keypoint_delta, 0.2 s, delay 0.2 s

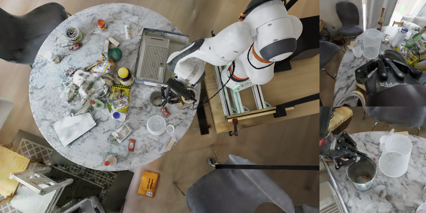R 22 1240 194, -53 57 -63, -80 -10 58, 7. Camera 1356, 0 99 14, 100 0 0

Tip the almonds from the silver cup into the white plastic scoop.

R500477499496499504503500498
